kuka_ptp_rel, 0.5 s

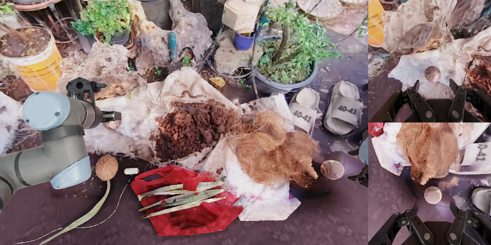R joints -118 -87 -127 -57 98 -93, 313 -573 105, 6 12 -99, 91 -42 0, 88. L joints -77 -86 -131 -28 85 11, 508 255 148, 42 0 -91, 1 -100 0, 83. Camera 169 4 761, 45 -4 -89, -5 -100 2

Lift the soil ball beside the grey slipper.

R: PTP_REL {A1 0.17, A2 -0.38, A3 -0.51, A4 0.91, A5 0.00, A6 0.17}
L: GRIP(83.1)
